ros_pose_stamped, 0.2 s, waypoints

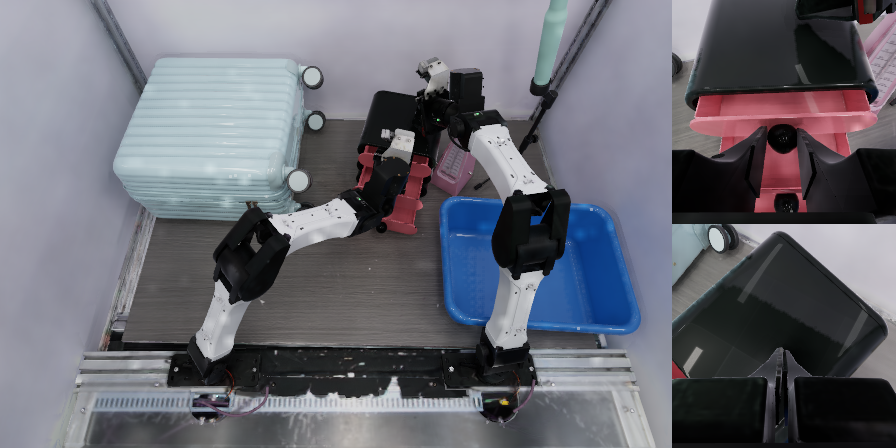R 552 -167 208, 74 44 -50, 50 -87 -2, 0. L 442 -107 165, 93 -27 -27, -29 -96 -3, 31. Camera -172 15 956, 50 2 -87, 0 -100 -2
right_pose: {position: {x: 0.5520, y: -0.1674, z: 0.2083}, orientation: {x: -0.839, y: -0.220, z: -0.478, w: 0.138}}
right_gripper: {position: 0.0000}
left_pose: {position: {x: 0.4417, y: -0.1073, z: 0.1652}, orientation: {x: 0.787, y: -0.124, z: 0.600, w: 0.076}}
left_gripper: {position: 0.0305}

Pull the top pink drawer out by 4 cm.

right_pose: {position: {x: 0.5395, y: -0.1697, z: 0.1813}, orientation: {x: -0.859, y: -0.216, z: -0.443, w: 0.139}}
left_pose: {position: {x: 0.4164, y: -0.0973, z: 0.1718}, orientation: {x: 0.784, y: -0.104, z: 0.607, w: 0.080}}
left_gripper: {position: 0.0188}
